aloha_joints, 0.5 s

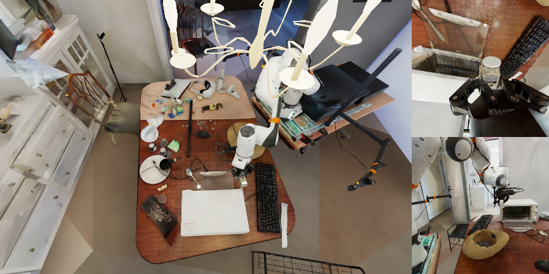R joints -7 43 38 -94 -18 142 -45, 652 352 224, 10 29 -95, -98 21 -3, 41. Camera 991 578 1195, -24 -49 -84, -90 43 0
[-0.115, 0.757, 0.661, -1.645, -0.311, 2.479, -0.781, 0.47]

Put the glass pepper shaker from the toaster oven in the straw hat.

[-0.328, 0.629, 0.780, -1.920, -0.247, 2.575, -0.959, 0.01]
